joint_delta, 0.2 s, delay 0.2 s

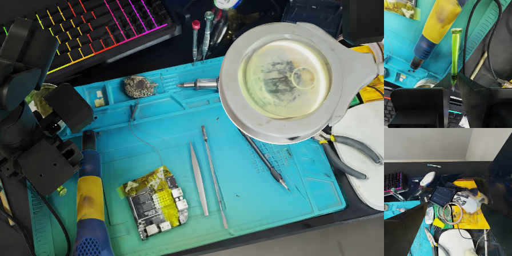R joints -1 68 65 -37 1 1, 351 -318 247, 75 -3 -66, -4 -100 0, 86. L joints -27 99 72 -58 -4 122, 300 174 78, 11 2 -99, -52 85 -4, 8. Camera -50 25 792, 44 -9 -89, -20 -98 1

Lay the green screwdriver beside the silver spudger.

L505486487510517497495
